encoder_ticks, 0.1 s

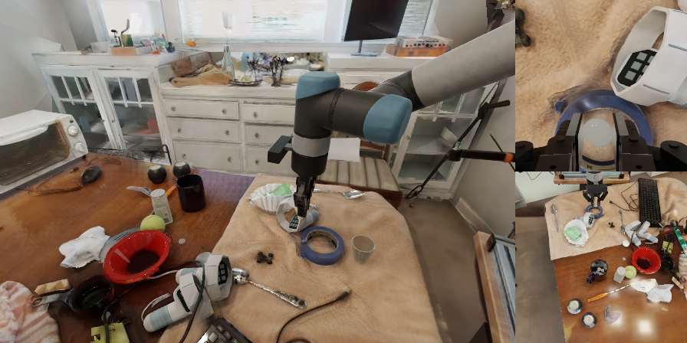R joints -189 -78 112 -125 -90 -17, 528 55 127, 1 0 -100, 15 -99 0, 19. Camera 370 510 511, 46 -72 -52, -85 -53 -1
-99,1163,3326,629,1023,1851,19

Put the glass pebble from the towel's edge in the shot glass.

-162,1008,3514,593,1025,1787,0
